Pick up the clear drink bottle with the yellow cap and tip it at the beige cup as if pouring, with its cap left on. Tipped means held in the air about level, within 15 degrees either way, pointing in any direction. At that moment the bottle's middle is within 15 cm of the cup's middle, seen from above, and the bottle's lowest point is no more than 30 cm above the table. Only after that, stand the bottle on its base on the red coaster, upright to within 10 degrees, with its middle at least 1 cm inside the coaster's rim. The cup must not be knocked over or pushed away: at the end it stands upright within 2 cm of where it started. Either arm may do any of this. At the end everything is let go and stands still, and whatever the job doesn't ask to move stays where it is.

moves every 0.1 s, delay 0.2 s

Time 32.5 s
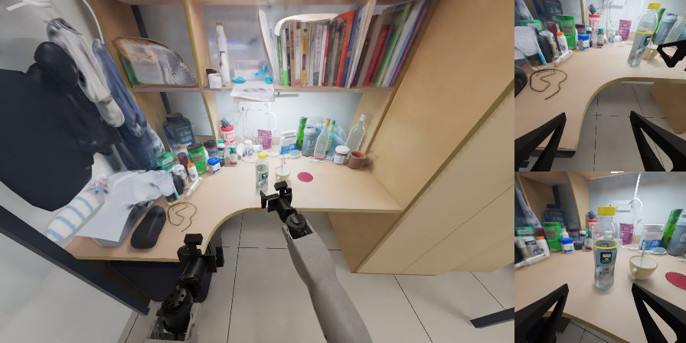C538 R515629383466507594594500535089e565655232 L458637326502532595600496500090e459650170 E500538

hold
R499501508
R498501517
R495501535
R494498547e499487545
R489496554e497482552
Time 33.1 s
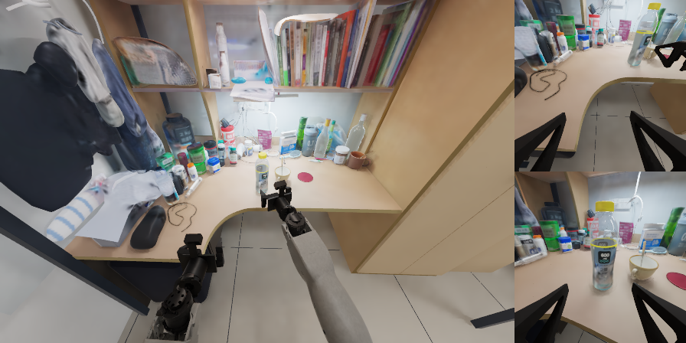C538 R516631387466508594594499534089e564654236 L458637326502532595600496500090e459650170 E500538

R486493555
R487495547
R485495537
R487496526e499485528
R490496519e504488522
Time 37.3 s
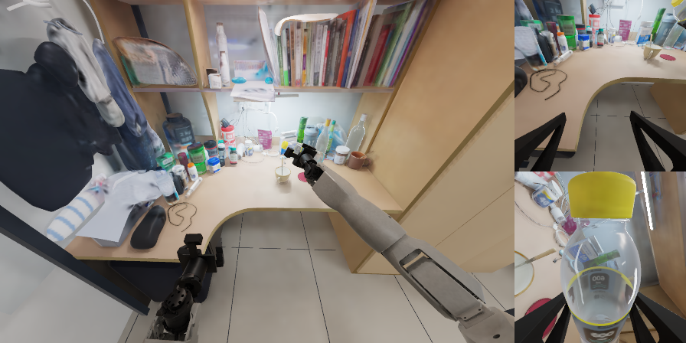C538 R557609434493510599535407511068e608618283 L458637326502532595600496500090e459650170 E500538

R511495504503500479500
R507496503502500486500
R502496502501500490500
R502494501502500495500
R501491501
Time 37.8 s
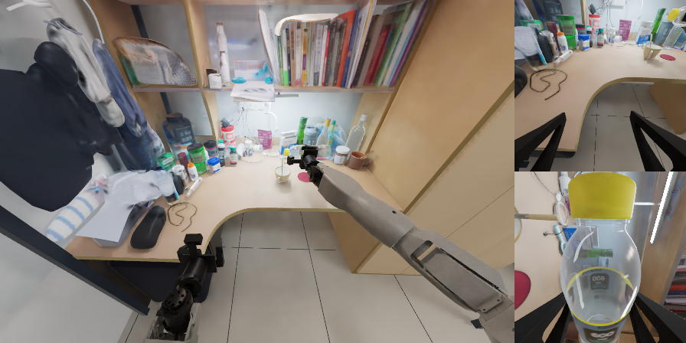C538 R562611435496509599500400509068e615612285 L458637326502532595600496500090e459650170 E500538

R501493501
R500494501
R499493500
R499493500
R500495501
R501496501
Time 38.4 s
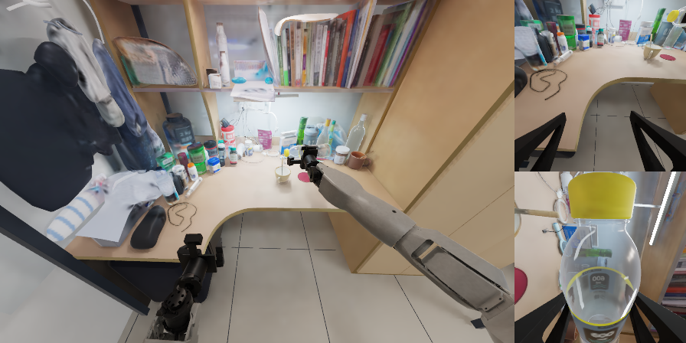C538 R562611435496509600497400508068e616611285 L458637326502532595600496500090e459650170 E500538

R500497500
hold
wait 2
R501501500500500504500
R501501501499501508500
R502502502499501516500
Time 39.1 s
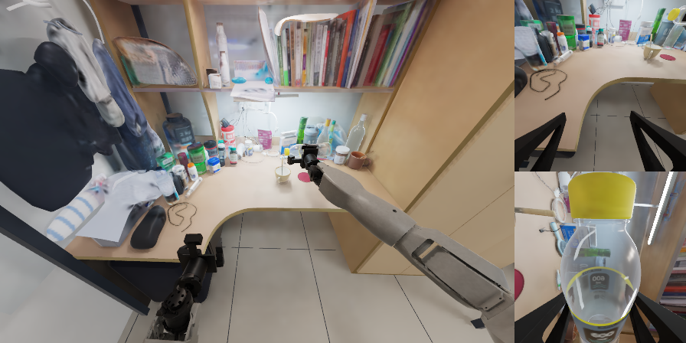C538 R563609436496507600498400507068e615611285 L458637326502532595600496500090e459650170 E500538

R501505502499501520500
R499507502499502525500
R498512501497502528500
R497513501498501529500
R499511503499501528500
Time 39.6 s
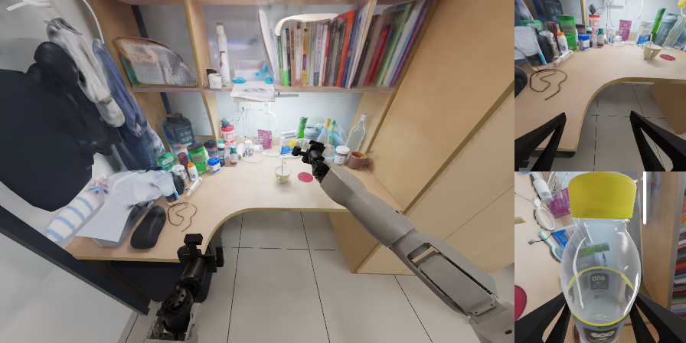C538 R568605438499506600531405506068e611616284 L458637326502532595600496500090e459650170 E500538

R501511504498502528500
R500509504498502529500
R501507504499502529500
R500508505500502529500
R501510506500502529500
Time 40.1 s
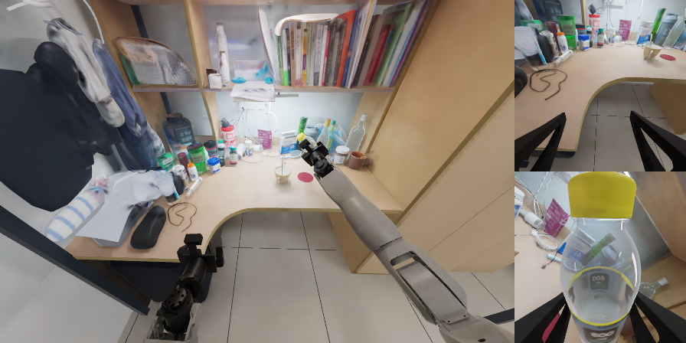C538 R572608440500507600574433504068e599624282 L458637326502532595600496500090e459650170 E500538

R501512506500502529500
R501516506500502529500
R501518506500501529500
R498527505500501523500
R498534504500501518500e475505498
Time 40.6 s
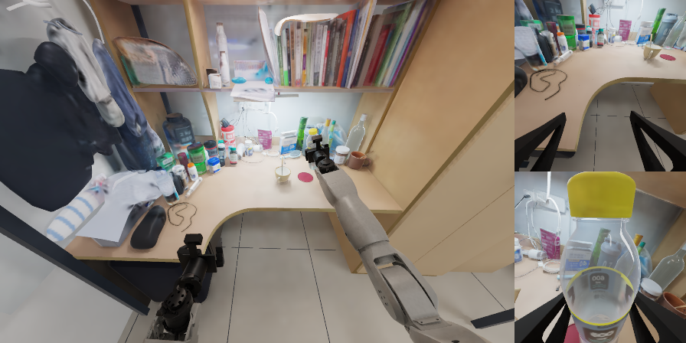C538 R577610444503505600598478499068e586627283 L458637326502532595600496500090e459650170 E500538

R495538501499499510500
R492537499499498504500
R491528499
R496520499
R496509500
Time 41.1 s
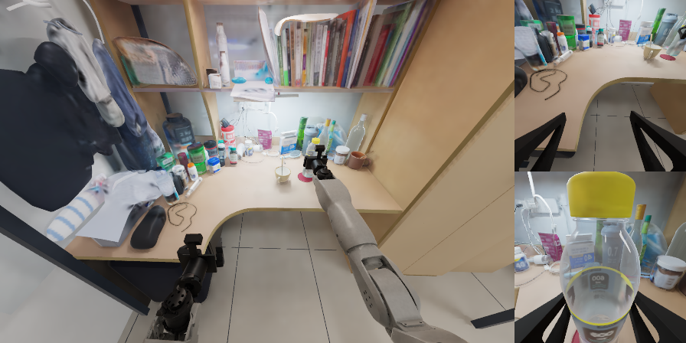C538 R578625445503507600600499497068e578629282 L458637326502532595600496500090e459650170 E500538

R496506500
R496504500
R496503500
R496503499
R496503499
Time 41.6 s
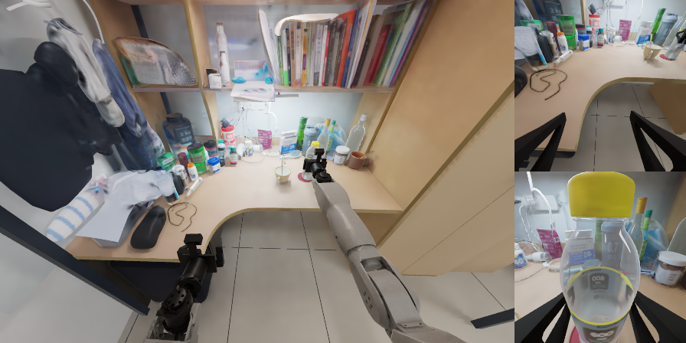C538 R578628445503506600600499497068e578629282 L458637326502532595600496500090e459650170 E500538

R497503499
R498502500
R498502500
R499502500
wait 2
R499501500500500500523
R499500500500500500523
R500500500500501500515
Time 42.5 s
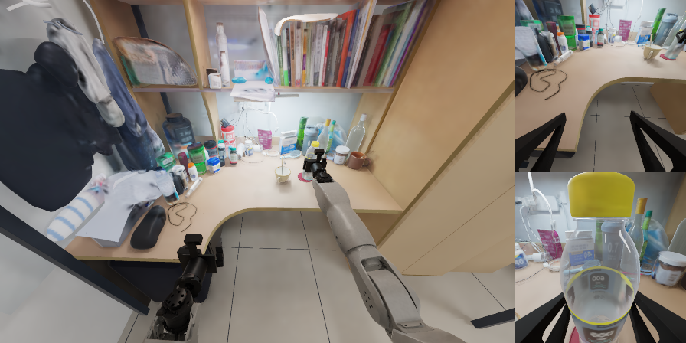C538 R578628445503505600600499497071e578629282 L458637326502532595600496500090e459650170 E500538

hold
hold
hold
hold
R501499492
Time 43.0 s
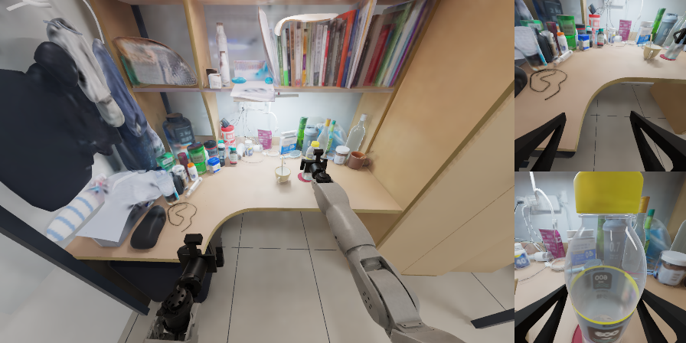C538 R577629445502505600600499498089e578630281 L458637326502532595600496500090e459650170 E500538

R500499484
R500500469
R500504457
R500504449
R503503446
R503500456
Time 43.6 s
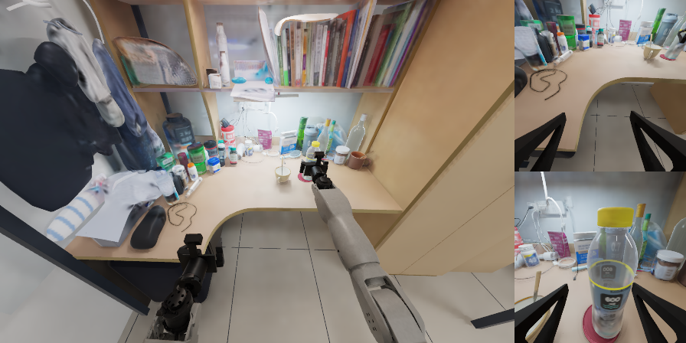C538 R574626432501505600600500499089e578638271 L458637326502532595600496500090e459650170 E500538

R502499467
R502501483
R503499494
R502498500
R502498500
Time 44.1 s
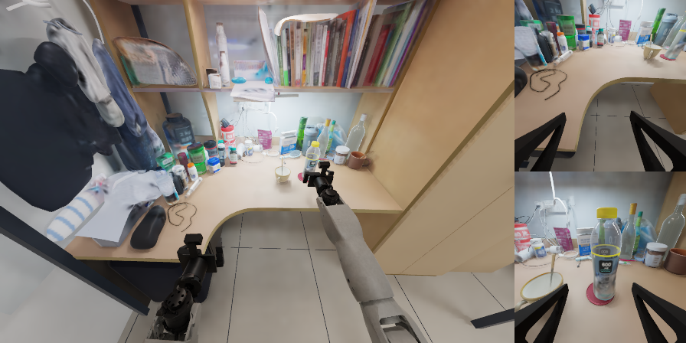C538 R574627416502506600600500498089e581647256 L458637326502532595600496500090e459650170 E500538

R502498500
R502498500
R502499500
R502499500
hold
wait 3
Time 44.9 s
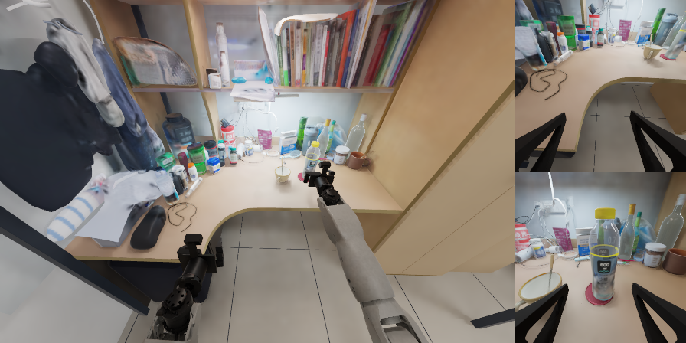C538 R575627416502506600600500498089e582647255 L458637326502532595600496500090e459650170 E500538

hold
hold
hold
hold
hold
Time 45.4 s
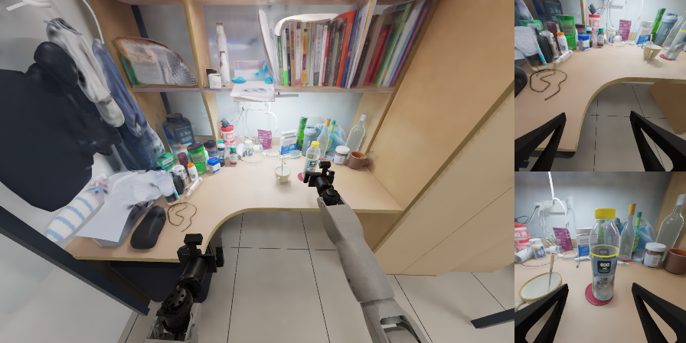C538 R575627416502506600600500498089e582647255 L458637326502532595600496500090e459650170 E500538

hold
hold
hold
hold
hold
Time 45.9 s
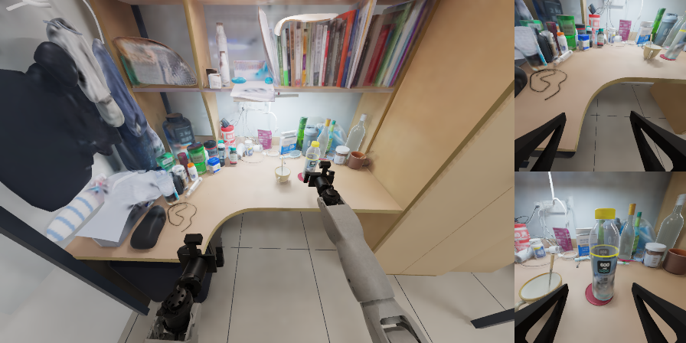C538 R575627416502506600600500498089e582647255 L458637326502532595600496500090e459650170 E500538

done
